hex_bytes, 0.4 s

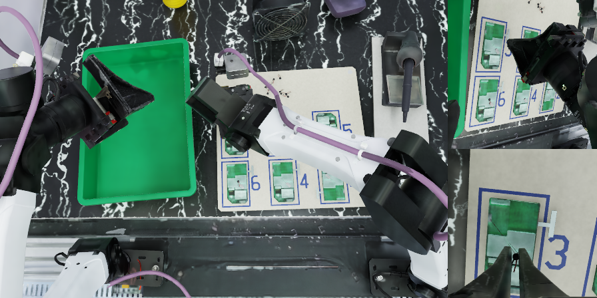R -40 787 308, -10 81 58, 99 3 13, 4. L -206 593 263, 44 61 66, 71 -68 16, 87. Camera 850, -8 95 30, 100 8 0

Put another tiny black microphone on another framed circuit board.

7937DB8538118097FEFC0800800800800800800015
